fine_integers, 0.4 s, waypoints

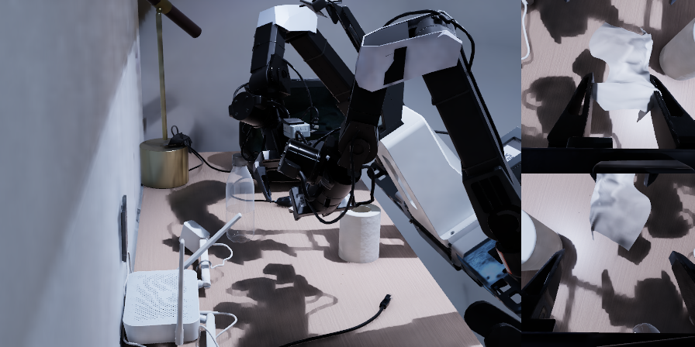R 271 33 137, -10 68 -73, 99 17 2, 94. L 258 123 130, 7 -75 -66, -99 -12 3, 45. Camera 596 1406 632, -18 -93 -31, -98 19 0
27109,3306,13673,-16021,-19146,-6634,9382,25829,12338,12956,18350,-15971,8046,4502

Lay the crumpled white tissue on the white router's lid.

31632,-3698,19784,-15730,-18121,-8735,9486,32289,19252,13659,23470,-11588,10619,0
